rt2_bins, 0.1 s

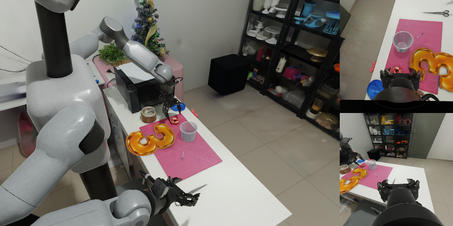R 297 -322 188, 78 25 -58, 31 -95 1, 89. L 513 183 68, 14 -28 -95, -97 -23 -7, 88. Camera 20 -681 926, 36 68 -64, 88 -47 0

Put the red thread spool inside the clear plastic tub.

0 128 128 128 128 128 128 0 130 128 127 130 129 125 0
